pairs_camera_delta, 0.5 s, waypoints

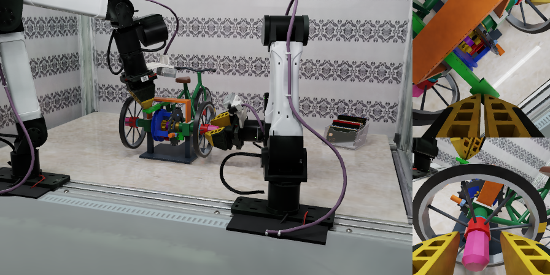R 15 -21 1227, -94 -4 34, 29 -62 73, 45. L -156 -85 1193, 22 90 37, 46 24 -85, 0. Camera 398, 1 -96 -27

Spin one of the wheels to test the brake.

R: position x=+0 y=+2 z=-1 rotation rx=-1.3 ry=-0.2 rz=+0.2 grip=+1 | L: position x=+5 y=+5 z=+2 rotation rx=+0.0 ry=-0.1 rz=+0.2
